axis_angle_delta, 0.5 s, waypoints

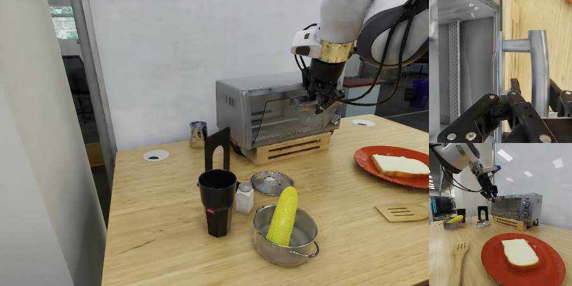R 611 -148 207, 29 -40 -87, -86 30 -42, 34. Camera 308 528 407, 66 -63 -41, -70 -72 -3

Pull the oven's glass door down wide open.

position: -5.4 2.2 -5.1; rotation: -0.53 -0.83 -0.17 14.7; gripper: 3.4
